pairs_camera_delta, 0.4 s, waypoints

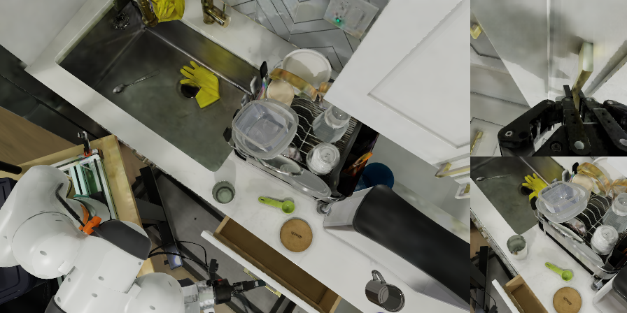R 90 437 1005, 97 -10 21, 15 -45 -88, 10. Camera 1171, 0 -23 -97

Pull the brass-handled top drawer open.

position x=-51 y=+72 z=-18 rotation rx=+0.1 ry=-0.1 rz=+1.6 grip=-9
